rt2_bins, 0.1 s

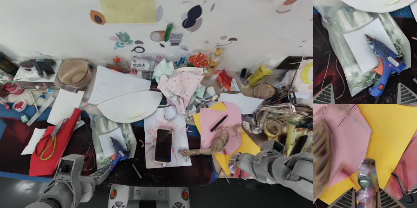R 484 -374 53, 10 -2 -99, -59 -81 -5, 29. L 452 192 135, 35 -1 -94, -8 -100 -2, 88. Camera 459 -28 743, 39 0 -92, 3 -100 1

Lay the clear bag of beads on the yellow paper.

0 129 123 125 129 129 114 203 128 128 128 128 128 128 64
